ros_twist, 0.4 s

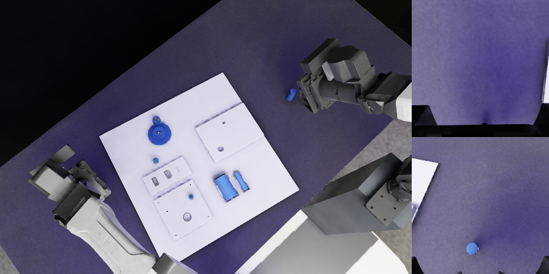R 323 -245 62, 65 -1 -76, -1 -100 1, 44. L 508 322 24, 45 -2 -89, -4 -100 0, 37. Camera 236 198 880, 22 -20 -95, -68 -73 0

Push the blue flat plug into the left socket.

right_twist: {linear: {x: 0.001, y: -0.002, z: 0.004}, angular: {x: 0.00, y: -0.02, z: 0.00}}
right_gripper: {position: 0.044}
left_twist: {linear: {x: 0.003, y: 0.002, z: 0.000}, angular: {x: -0.01, y: -0.01, z: -0.01}}
left_gripper: {position: 0.037}
